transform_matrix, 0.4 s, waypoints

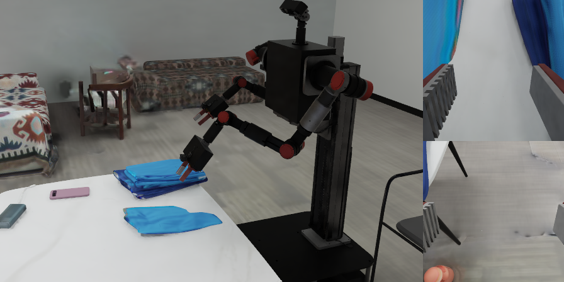R 318 -411 172, 80 -2 -61, -2 -100 1, 70. L 553 72 109, 59 -11 -80, -3 -99 11, 44. Camera 1029 1741 888, -32 -88 -34, -94 34 0
right matrix: 0.606 -0.020 0.796 0.318 -0.007 -1.000 -0.019 -0.411 0.796 0.006 -0.606 0.172; gripper: 0.070
left matrix: 0.810 -0.026 0.586 0.553 0.045 -0.993 -0.106 0.072 0.585 0.113 -0.803 0.109; gripper: 0.044

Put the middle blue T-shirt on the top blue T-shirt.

right matrix: 0.604 -0.020 0.796 0.318 -0.007 -1.000 -0.019 -0.411 0.797 0.006 -0.604 0.172
left matrix: 0.811 -0.026 0.585 0.540 0.057 -0.991 -0.123 -0.018 0.583 0.133 -0.802 0.098
